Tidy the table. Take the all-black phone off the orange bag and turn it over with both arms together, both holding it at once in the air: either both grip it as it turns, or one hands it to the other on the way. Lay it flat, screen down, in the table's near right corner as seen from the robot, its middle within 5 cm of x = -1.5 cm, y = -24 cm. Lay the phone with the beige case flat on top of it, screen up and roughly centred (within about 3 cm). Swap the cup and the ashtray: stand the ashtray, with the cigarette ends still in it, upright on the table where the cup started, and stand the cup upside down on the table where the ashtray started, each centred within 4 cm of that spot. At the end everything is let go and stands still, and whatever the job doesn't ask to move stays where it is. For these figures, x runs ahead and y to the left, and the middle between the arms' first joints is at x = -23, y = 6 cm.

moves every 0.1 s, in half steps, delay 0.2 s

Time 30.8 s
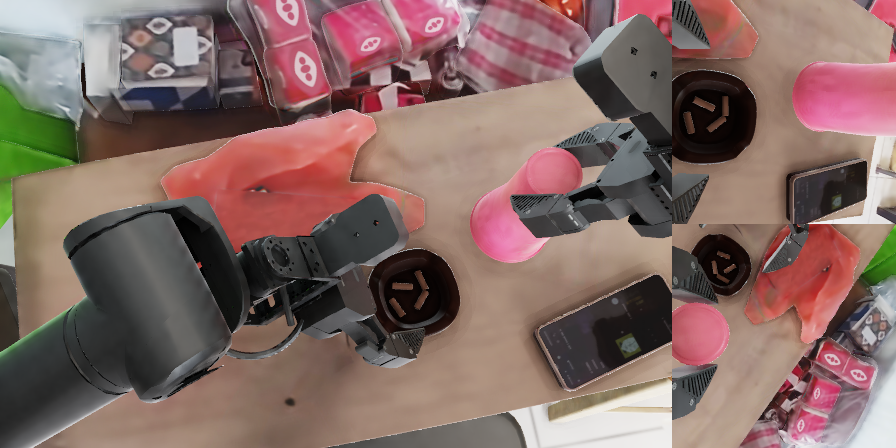C574 R547652302468591528565499576058e635597255 L521689283554583516534495406108e417639232

Re504490499 L504502500
Re504490499
hold
hold
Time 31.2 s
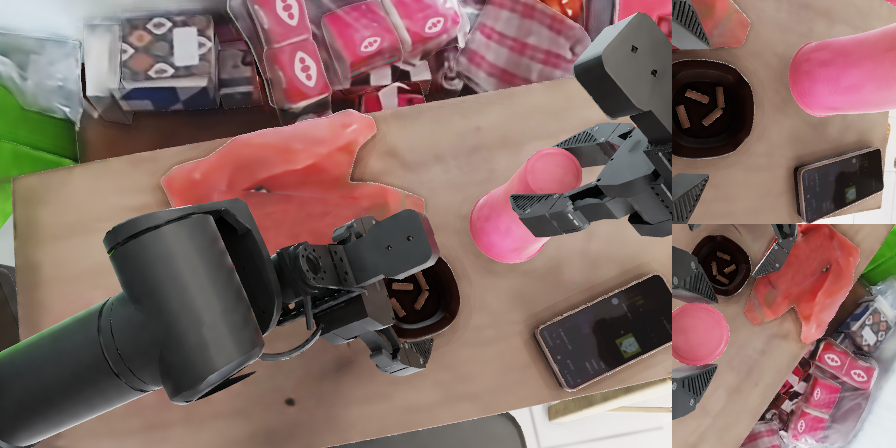C574 R547652302468591528565500576058e635596255 L523691282550585515530499405108e420638236

hold
L500510504
L500520504
L506532503
L514538504
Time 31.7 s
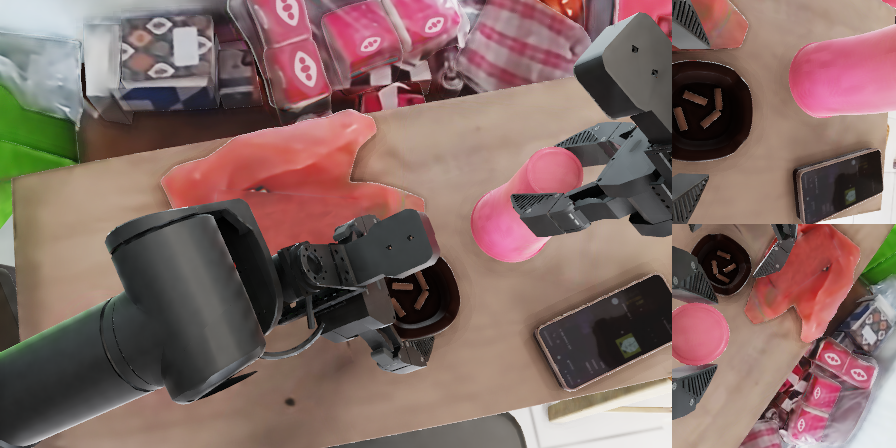C574 R547652302468591528565499576058e635596255 L523692283551585516530500405108e420638236

L518536502
L516532500
L512522499
L508516499
